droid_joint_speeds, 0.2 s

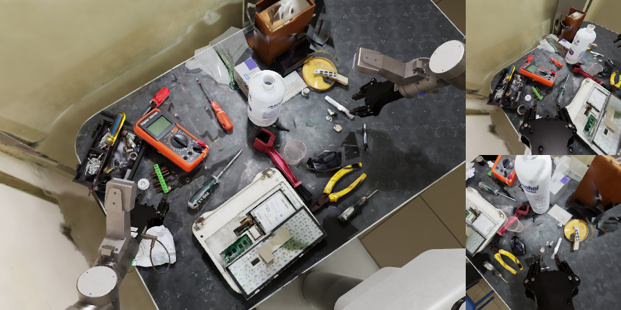R joints 23 66 -24 -113 39 68 36, 411 -246 131, 30 36 -88, 69 -72 -7, 35. L joints -6 48 -9 -108 -9 56 -66, 462 290 181, 51 -53 -68, -68 -73 5, 45. Camera 261 194 985, 23 -13 -97, -53 -85 -1

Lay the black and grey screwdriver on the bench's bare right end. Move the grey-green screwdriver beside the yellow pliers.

[2.16, 0.15, -2.53, 0.13, 0.61, -0.01, -0.19, 0.50, -0.49, 0.43, 0.73, 0.19, -0.27, 0.03, -0.01, 0.36]
